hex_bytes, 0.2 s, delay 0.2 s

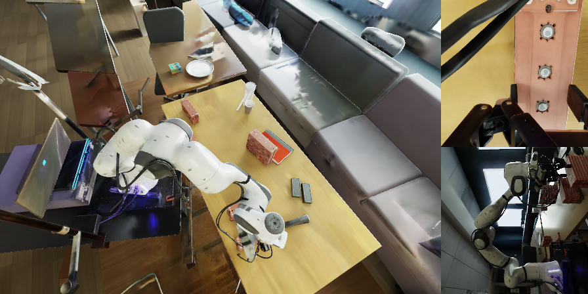R 183 1028 140, -1 100 1, -31 -1 95, 57. Camera 1173, 1 84 54, 100 -1 0

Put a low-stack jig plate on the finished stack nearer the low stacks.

7FF7FE7F97F87F77FF30F
